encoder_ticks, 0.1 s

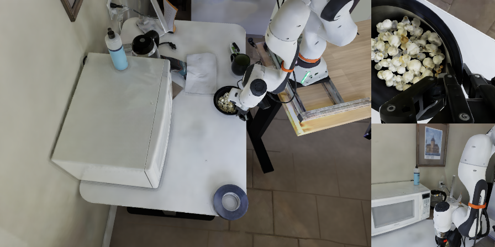R joints 28 25 -8 -147 -40 167 51, 368 139 51, 0 -20 -98, -15 97 -20, 15. Camera 782 720 1275, -10 -43 -90, -97 23 0
2369,2333,1955,372,1593,3946,2627,15

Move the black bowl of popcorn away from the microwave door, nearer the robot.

2385,2353,1939,402,1580,3942,2640,0
